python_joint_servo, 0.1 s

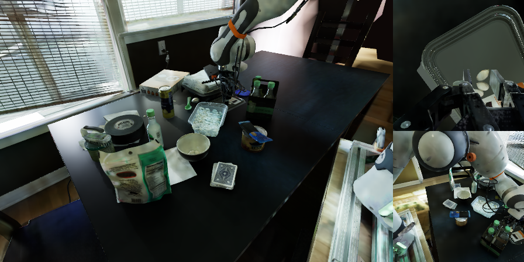R joints -23 48 -1 -93 2 139 110, 622 -275 19, -2 1 -100, 73 -69 -2, 30. Camera 192 502 480, 51 -63 -59, -79 -61 -4
arm.servo_j([-0.397, 0.834, -0.025, -1.618, 0.030, 2.432, 1.912])
arm.gripper.move(0.030)

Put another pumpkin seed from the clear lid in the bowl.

arm.servo_j([-0.390, 0.846, -0.029, -1.615, 0.031, 2.460, 1.919])
arm.gripper.move(0.031)
